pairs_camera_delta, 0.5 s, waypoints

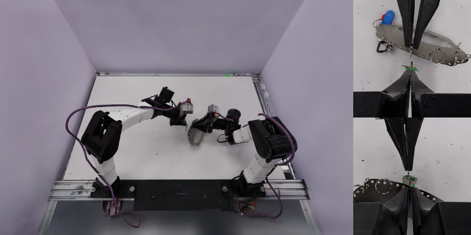R 94 38 850, -98 -12 14, 18 -81 56, 2. L 44 30 848, 83 35 44, -4 82 -57, 3. Camera 854, 0 -52 -86

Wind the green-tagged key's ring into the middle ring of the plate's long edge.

R: position x=-1 y=+0 z=+0 rotation rx=-0.3 ry=+0.3 rz=+0.3 grip=-2 | L: position x=+0 y=-1 z=-2 rotation rx=+0.2 ry=+0.3 rz=-0.1 grip=-3
